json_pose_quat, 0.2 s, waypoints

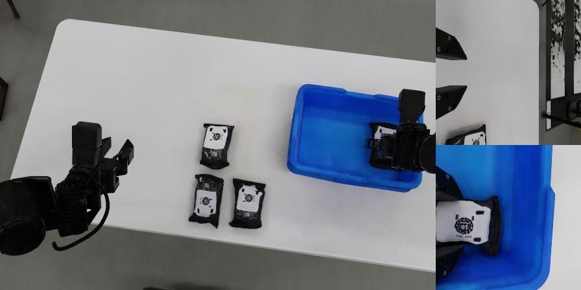R 555 -382 55, 34 -11 -93, -2 -99 11, 60. L 411 268 209, 70 1 -71, 1 -100 0, 36. Camera 145 2 1110, 31 5 -95, 14 -99 0
{"right": {"position": [0.555, -0.382, 0.055], "rotation": [0.056, 0.983, 0.000, 0.175], "gripper": 0.060}, "left": {"position": [0.411, 0.268, 0.209], "rotation": [0.003, -0.925, -0.003, -0.379], "gripper": 0.036}}

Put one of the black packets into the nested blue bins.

{"right": {"position": [0.555, -0.381, 0.055], "rotation": [0.056, 0.983, 0.000, 0.174], "gripper": 0.071}, "left": {"rotation": [0.003, -0.926, -0.003, -0.378]}}
